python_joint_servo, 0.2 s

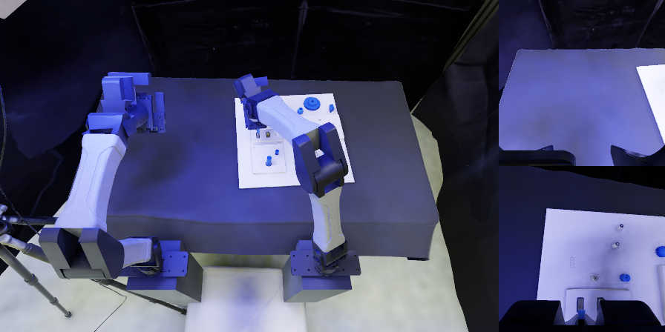R joints 28 118 94 -38 17 18, 433 -60 74, 54 -4 -84, 7 -99 9, 7. L joints 0 73 72 -41 0 1, 340 247 227, 74 0 -67, -2 -100 -2, 73. Camera -162 -27 917, 47 0 -88, -1 -100 0
right.servo_j([0.497, 2.057, 1.647, -0.655, 0.293, 0.312])
right.gripper.move(0.007)
left.servo_j([-0.006, 1.272, 1.260, -0.723, 0.001, 0.017])
left.gripper.move(0.073)

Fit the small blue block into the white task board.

right.servo_j([0.500, 2.082, 1.628, -0.603, 0.327, 0.328])
right.gripper.move(0.000)
